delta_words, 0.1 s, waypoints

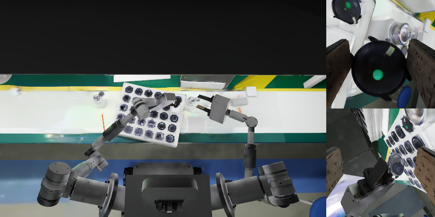R 230 1171 445, -82 30 48, 0 85 -53, 64. L 89 1205 454, 67 69 26, 68 -72 14, 47. Camera 1369, 2 95 32, 100 -2 0

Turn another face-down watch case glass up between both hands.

R left 20 near 1 tipaway 0 close 1 L left 3 up 17 near 3 tipnear 17 ccw 14 tipright 10 close 13
